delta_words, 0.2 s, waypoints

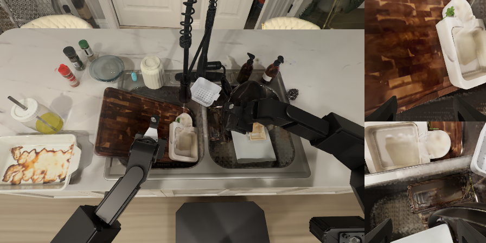R 188 661 321, -49 84 21, 20 -12 97, 63. L -103 661 235, 1 86 51, 97 11 -21, 56. Camera 950, 1 90 43, 100 -1 0

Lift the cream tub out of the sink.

R right 39 up 18 near 49 tipnear 2 ccw 5 close 8 L right 39 down 42 away 24 ccw 2 tipleft 3 open 1
